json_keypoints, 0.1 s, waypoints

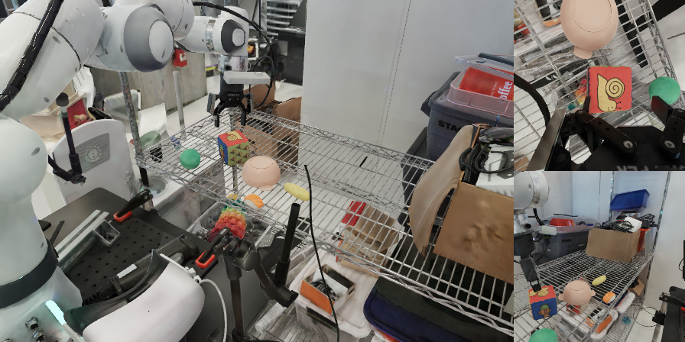R 710 155 116, -24 -9 -97, -88 43 18, 88. Camera -96 -539 655, 67 49 -56, 59 -81 0
{"arm": {"points": [738.7, 165.5, 232.1, 758.3, 131.7, 106.3, 662.4, 178.4, 125.5]}}

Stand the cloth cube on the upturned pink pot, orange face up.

{"arm": {"points": [738.7, 164.7, 231.4, 758.9, 130.9, 105.8, 662.6, 177.3, 124.7]}}
